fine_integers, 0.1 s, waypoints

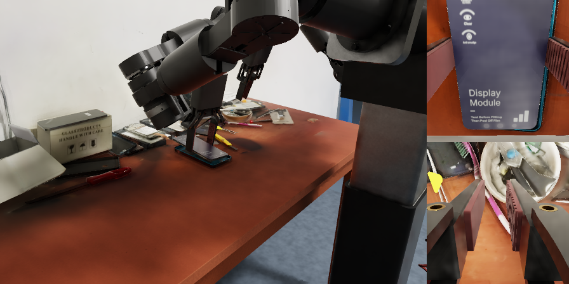R 475 -137 113, 35 0 -94, 0 -100 0, 19. L 417 136 29, 11 10 -99, -5 -99 -11, 74. Camera -282 869 478, 61 -69 -40, -75 -66 0
47520,-13699,11332,30898,-58,5556,1875,41733,13560,2864,-30280,914,-1695,7376

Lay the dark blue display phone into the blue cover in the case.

47523,-13692,11312,30892,-51,5549,1972,41291,13317,2484,-30328,1128,-1512,7008
